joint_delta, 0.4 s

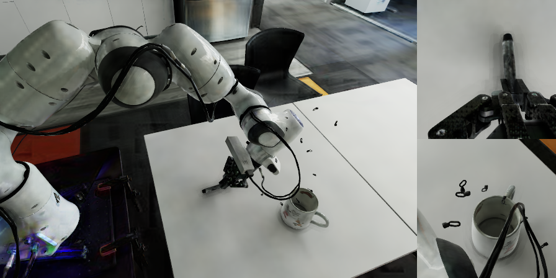R joints 4 57 -7 -83 9 103 -7, 532 -2 25, -60 7 -80, 4 100 6, 15. Camera 307 -442 763, 24 65 -72, 94 -34 1

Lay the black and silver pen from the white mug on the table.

R503522498531483491532485
